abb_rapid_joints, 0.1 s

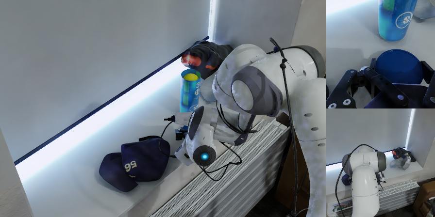R joints 1 40 -3 -116 -140 142 -17, 664 -91 25, 74 -44 -51, -51 -86 1, 78. Camera -168 588 1081, 63 -41 -66, -55 -84 0
MoveAbsJ [1.0,40.2,-2.9,-116.4,-139.8,141.7,-17.3], vmax, fine, tool0;
g_MoveTo 77.5;

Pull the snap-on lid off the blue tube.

MoveAbsJ [0.8,41.9,-2.4,-115.5,-142.4,140.5,-15.5], vmax, fine, tool0;
g_MoveTo 36.8;
